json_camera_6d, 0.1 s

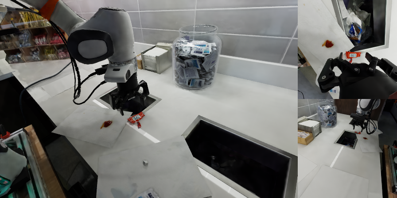R -64 43 580, 8 80 59, 84 -38 40, 89. Camera 408, -11 -80 -59
{"arm": {"position": [-0.064, 0.043, 0.580], "rotation": [-0.540, -0.460, 0.705, 0.838, -0.375, 0.397], "gripper": 0.089}}

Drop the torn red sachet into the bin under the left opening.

{"arm": {"position": [-0.056, 0.060, 0.579], "rotation": [-0.554, -0.447, 0.702, 0.825, -0.404, 0.394], "gripper": 0.089}}
